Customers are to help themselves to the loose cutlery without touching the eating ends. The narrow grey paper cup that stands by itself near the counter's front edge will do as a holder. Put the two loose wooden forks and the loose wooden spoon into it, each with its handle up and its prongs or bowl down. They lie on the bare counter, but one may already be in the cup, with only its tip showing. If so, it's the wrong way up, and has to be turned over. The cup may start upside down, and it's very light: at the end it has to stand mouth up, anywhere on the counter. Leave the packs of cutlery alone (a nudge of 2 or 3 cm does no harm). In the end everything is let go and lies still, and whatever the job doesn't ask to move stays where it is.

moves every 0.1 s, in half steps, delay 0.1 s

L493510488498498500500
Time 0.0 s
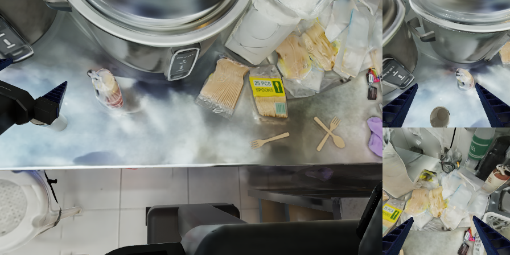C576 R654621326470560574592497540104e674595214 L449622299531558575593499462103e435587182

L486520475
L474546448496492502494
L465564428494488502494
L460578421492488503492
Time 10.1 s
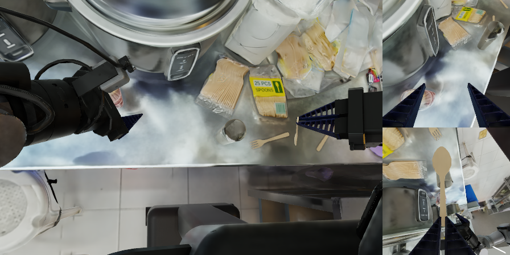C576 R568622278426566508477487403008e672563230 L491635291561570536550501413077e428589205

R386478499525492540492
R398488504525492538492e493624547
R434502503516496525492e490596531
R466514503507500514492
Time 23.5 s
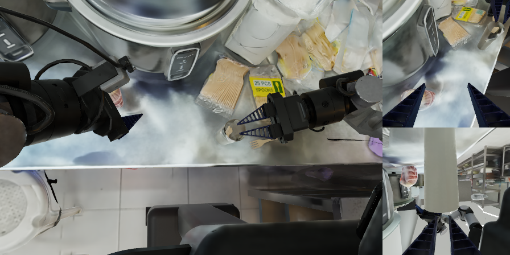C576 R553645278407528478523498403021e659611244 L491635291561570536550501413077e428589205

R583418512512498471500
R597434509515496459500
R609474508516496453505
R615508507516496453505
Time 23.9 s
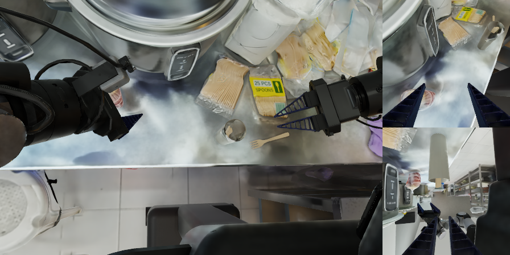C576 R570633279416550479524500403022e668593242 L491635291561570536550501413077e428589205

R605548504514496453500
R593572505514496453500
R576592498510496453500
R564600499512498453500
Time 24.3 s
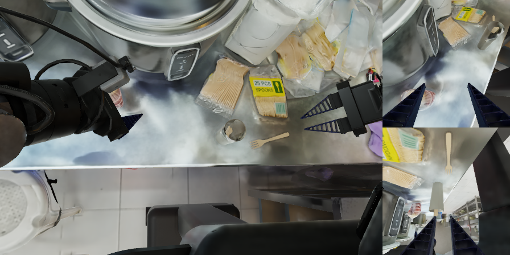C576 R594648281444581485527501404026e671581240 L491635291561570536550501413077e428589205

R542596499511496459500
R528586496507496463500e491532519
R510560497504496480500
R500536496502498494500
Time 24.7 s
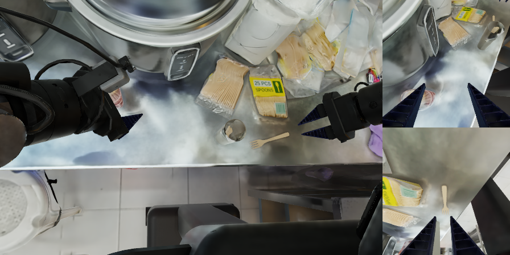C576 R601665281466594490529500404026e670583242 L491635291561570536550501413077e428589205

R502518500
R500504498
hold
hold
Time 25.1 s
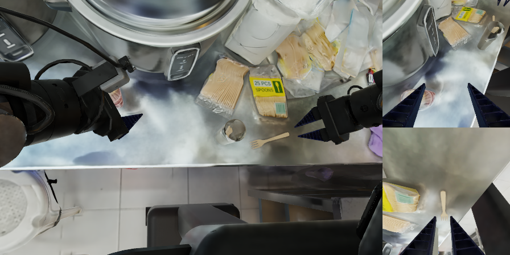C576 R601667280467594490529500404026e669586242 L491635291561570536550501413077e428589205

R500510500
R498520500
R496538498
R494550498
R496550496
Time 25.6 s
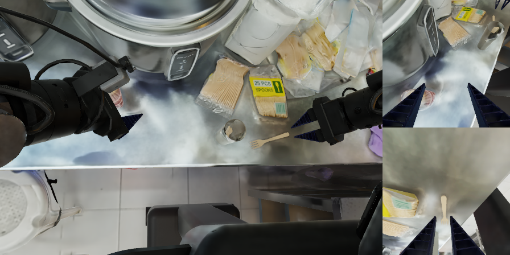C576 R600674281467594490529500404026e669589243 L491635291561570536550501413077e428589205

R498544498
R500530500
R500518500
R500508502500500500474
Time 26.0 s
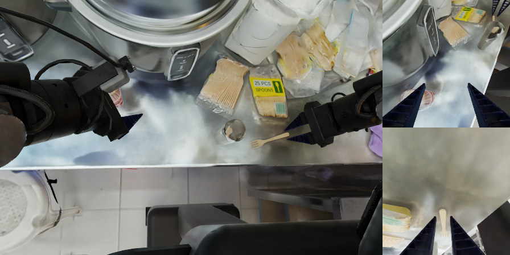C576 R600680280467594490529500404026e668593243 L491635291561570536550501413077e428589205

R500504500500500500474
R500502500500498500487
R500502500500498500492
R500502500500500500492
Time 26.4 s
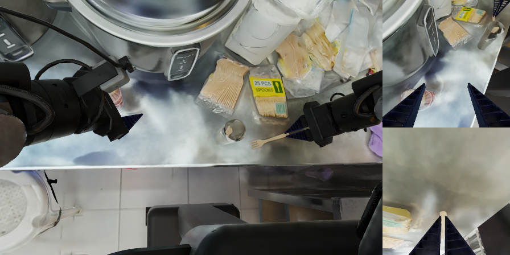C576 R600681280467594490530500405009e668593243 L491635291561570536550501413077e428589205

R500500500500500500492
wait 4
R500488500
R500478500
R496448504509482507492
R492426507515464515492
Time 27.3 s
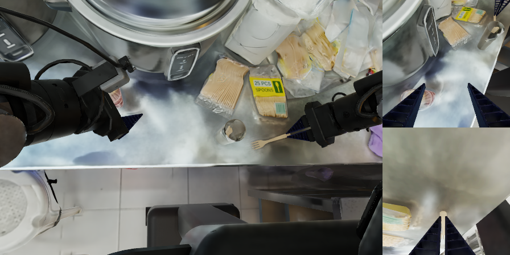C576 R600678280466594489533501405008e668592243 L491635291561570536550501413077e428589205

R491416511524450520492
R487414511530442526492
R483414511534440526492
R481416511536440525492
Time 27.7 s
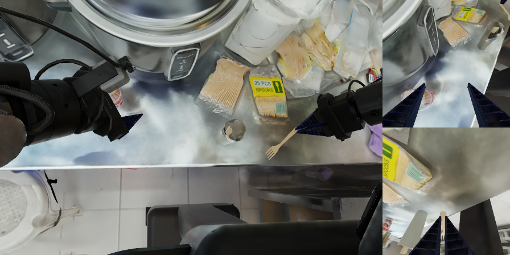C576 R597661281455589491564524427008e670585241 L491635291561570536550501413077e428589205

R477416512538442525492
R477418512540444525492
R471418510542446525492
R467420511542446525492e498510502
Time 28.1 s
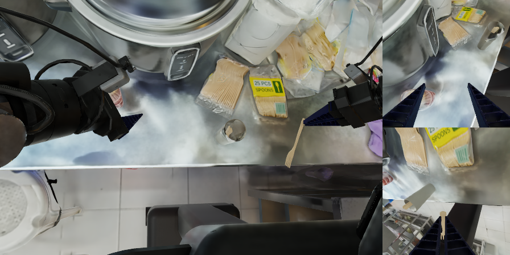C576 R592644283443582492580553472008e671582240 L491635291561570536550501413077e428589205

R463422509546448525492e496516506
R457422509548450526492
R450426506550450524492
R446428504552452524492
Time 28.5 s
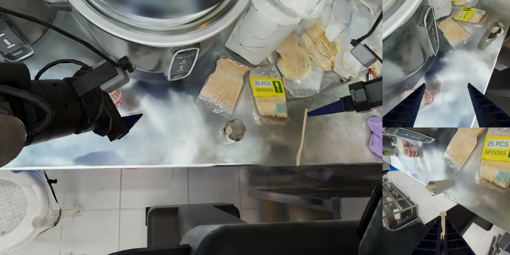C576 R583627284430571494567568530008e670585242 L491635291561570536550501413077e428589205

R440432501556454524492
R436438499556456524492
R429448493558456524492
R425456490560458524492
